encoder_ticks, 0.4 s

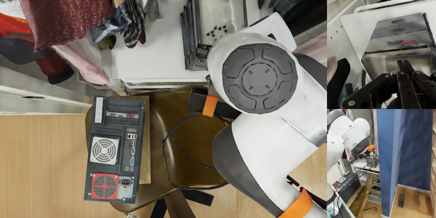R joints -54 48 84 -125 -82 121 62, 572 198 185, 37 -9 -92, -17 97 -16, 6. Camera 372 317 731, 5 -7 -100, 37 -93 8
1431,2595,3005,624,1110,3427,2753,6

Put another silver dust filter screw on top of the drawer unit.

1461,2607,2972,655,1090,3447,2770,0
